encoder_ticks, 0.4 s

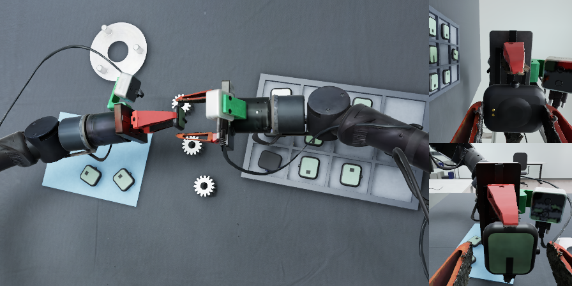R joints 13 144 -89 91 -35 -120, 447 -24 183, 2 100 0, 100 -2 0, 53. L joints -11 145 -85 -99 25 39, 444 -3 186, 11 -99 0, 0 0 100, 43. Camera 298 -215 852, 15 21 -97, 0 -98 -21
2199,3683,1031,3083,1654,687,53,1918,3700,1079,918,2328,2496,43

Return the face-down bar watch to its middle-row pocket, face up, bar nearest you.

2198,3688,1030,3085,1658,683,24,1918,3700,1079,918,2327,2497,29
